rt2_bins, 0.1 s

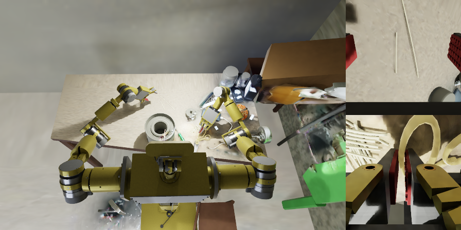R 409 -237 24, -45 38 -81, -65 -76 1, 6. L 654 115 122, 37 -43 -82, 37 -74 56, 82. Camera -164 9 1372, 47 -3 -88, -3 -100 2

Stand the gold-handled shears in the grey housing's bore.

0 128 128 134 128 128 128 255 128 128 128 128 128 128 1
